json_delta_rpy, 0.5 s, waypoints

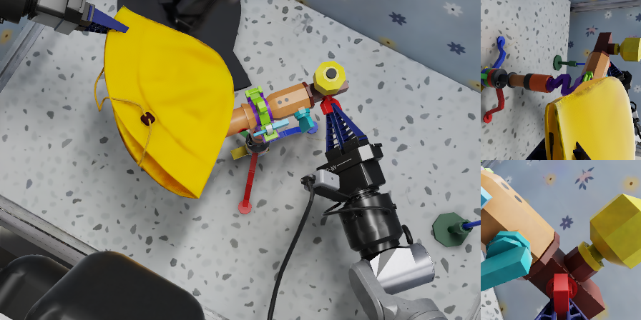R 504 -102 312, 65 76 0, 49 -43 76, 8. L 440 244 378, 33 -84 -44, 6 -44 89, 11. Camera 191 -101 1317, 16 9 -98, 48 -87 0

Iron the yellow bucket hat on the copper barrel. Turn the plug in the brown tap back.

{"right": {"position": {"x": 0.6, "y": -0.2, "z": 1.2}, "rotation": {"roll": 13.9, "pitch": 15.8, "yaw": 1.9}, "grip": 0.00}, "left": {"position": {"x": -0.5, "y": -0.7, "z": 2.4}, "rotation": {"roll": -0.4, "pitch": -0.1, "yaw": -0.1}, "grip": 0.00}}
